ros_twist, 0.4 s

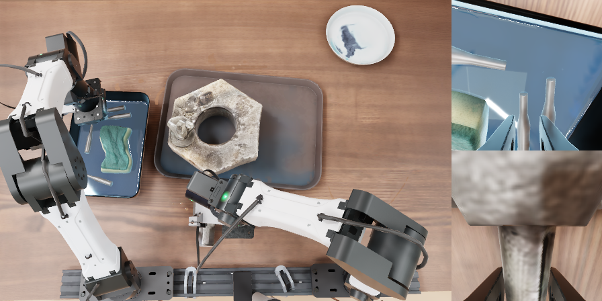R 137 5 29, 0 -5 -100, 100 -4 0, 31. L 401 336 37, 4 -11 -99, 99 16 2, 18. Camera 28 40 913, 30 -1 -95, -2 -100 1

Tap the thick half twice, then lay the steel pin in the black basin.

right_twist: {linear: {x: 0.000, y: 0.000, z: 0.000}, angular: {x: 0.00, y: 0.00, z: 0.00}}
right_gripper: {position: 0.000}
left_twist: {linear: {x: 0.000, y: -0.001, z: 0.084}, angular: {x: 0.04, y: -0.18, z: 0.00}}
left_gripper: {position: 0.022}
